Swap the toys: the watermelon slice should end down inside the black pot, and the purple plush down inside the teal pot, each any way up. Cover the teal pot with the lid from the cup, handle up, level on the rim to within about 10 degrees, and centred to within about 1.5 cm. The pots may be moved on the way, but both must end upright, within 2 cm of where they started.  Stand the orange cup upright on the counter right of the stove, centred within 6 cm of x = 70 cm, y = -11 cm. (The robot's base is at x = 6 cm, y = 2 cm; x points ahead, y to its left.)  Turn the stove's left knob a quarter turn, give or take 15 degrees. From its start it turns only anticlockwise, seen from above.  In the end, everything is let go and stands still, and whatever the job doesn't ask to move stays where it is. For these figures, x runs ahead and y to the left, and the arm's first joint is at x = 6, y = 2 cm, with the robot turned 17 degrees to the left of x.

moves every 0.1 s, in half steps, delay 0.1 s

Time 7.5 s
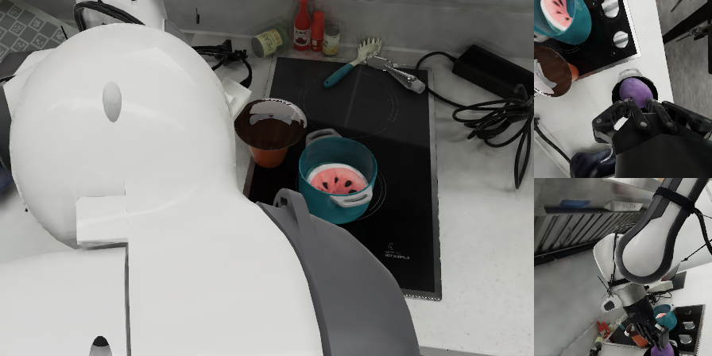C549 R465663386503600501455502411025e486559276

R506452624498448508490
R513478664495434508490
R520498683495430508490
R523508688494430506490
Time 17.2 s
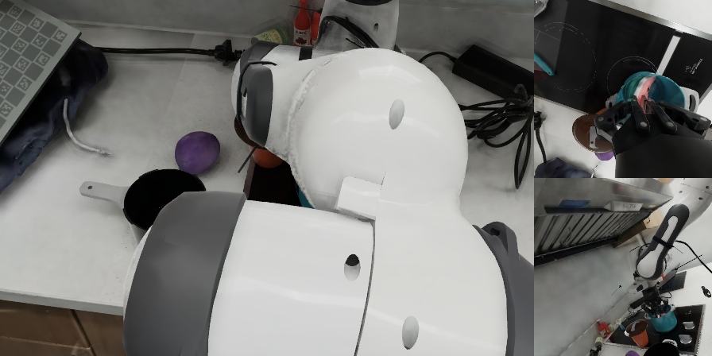C549 R523680405499599511517511402014e508571288

hold
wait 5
R497486499
R495472499
R495452499
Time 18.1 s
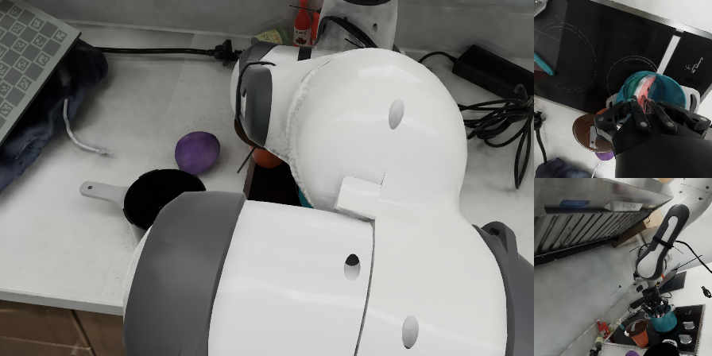C549 R522680406498599511516511402014e508571288

R497432499
R500414496
R502404487
R501388483
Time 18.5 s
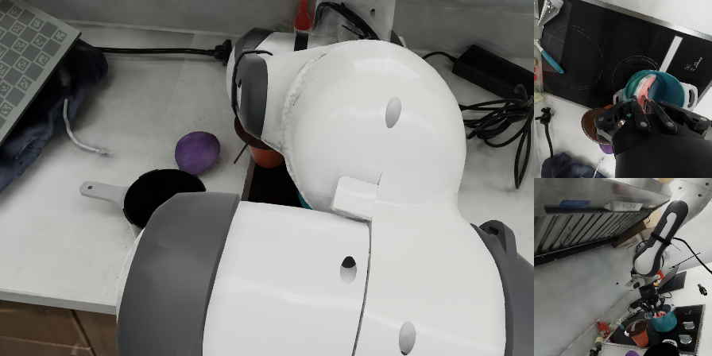C549 R522674408499599513517513402014e507570287

R500378481
R491386480495502503490
R480396477496500505490
R450428474494500506490
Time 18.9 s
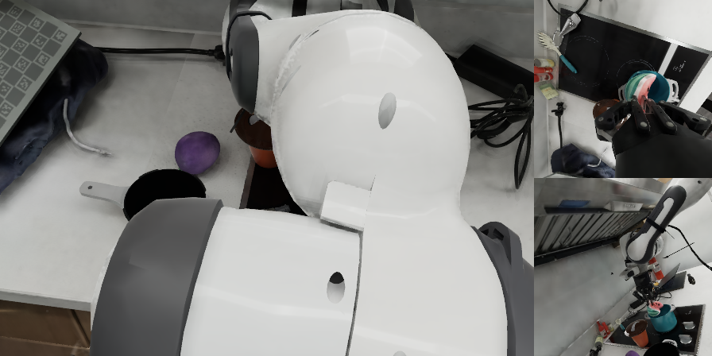C549 R522658408501599513517513402014e505566283

R422456470494500506490
R381474464494500506490
R349484457495500503490
R329486443
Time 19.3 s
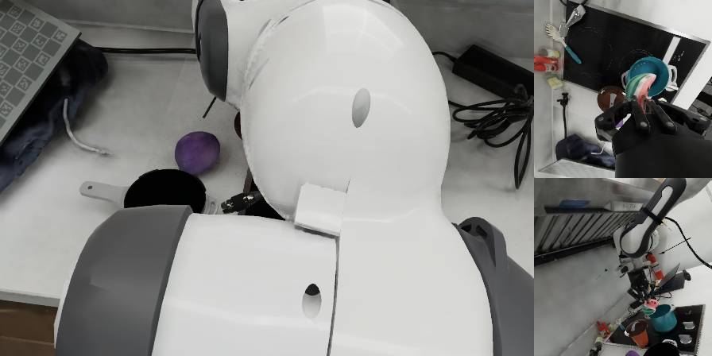C549 R508655407499599512517512402014e501564281

R323484437
R329482434
R337482433
R355482439
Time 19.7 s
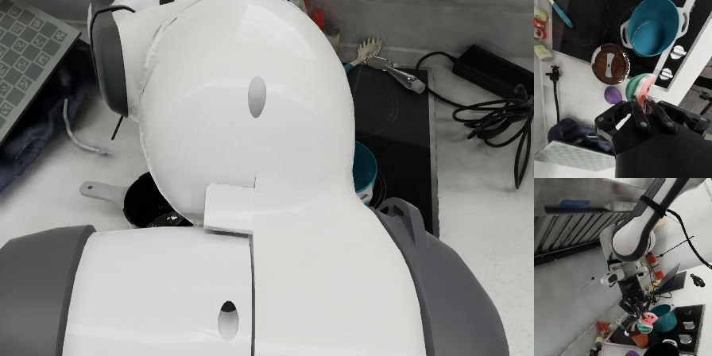C549 R479655401497599510517511402014e494561278

R371484444
R406486456
R435486464
R474486476
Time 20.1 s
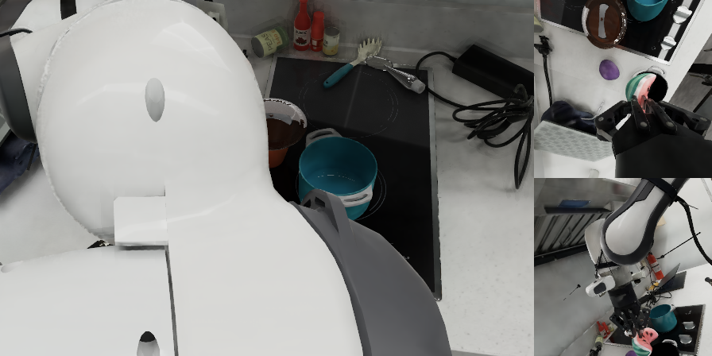C549 R459655395497599510517510402014e489559276

R497486483
R511486487
R514484489
R514484489
